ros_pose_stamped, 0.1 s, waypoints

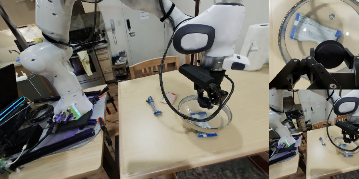R 608 -248 117, -1 2 -100, -9 100 2, 55. Camera 304 -589 479, 5 84 -53, 97 -17 -17
pose: {position: {x: 0.6078, y: -0.2483, z: 0.1175}, orientation: {x: 0.043, y: -0.999, z: -0.011, w: 0.005}}
gripper: {position: 0.0555}

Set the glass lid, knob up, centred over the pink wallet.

pose: {position: {x: 0.5841, y: -0.1678, z: 0.1455}, orientation: {x: 0.039, y: -0.999, z: 0.003, w: 0.005}}
gripper: {position: 0.0151}
